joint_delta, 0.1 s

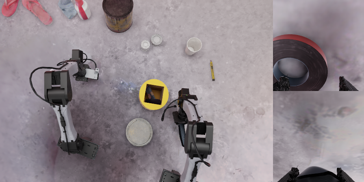R joints 17 141 86 -61 5 -10, 296 -206 97, -41 -21 -89, 46 -89 0, 36. L joints 22 145 83 -28 0 98, 375 435 37, 0 0 -100, -97 -25 0, 47. Camera 235 35 1291, 12 5 -99, 34 -94 -1

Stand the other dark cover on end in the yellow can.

R500501500500501500495 L500500500500500500499
